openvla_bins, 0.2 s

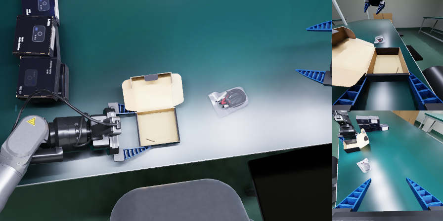R 338 -145 940, -71 -15 69, 28 -96 8, 101. L -59 51 1034, 94 -6 33, 13 97 -20, 91. Camera 1037, 0 -21 -98

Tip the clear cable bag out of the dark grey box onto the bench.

128 128 128 128 128 128 255 128 129 128 128 128 128 255
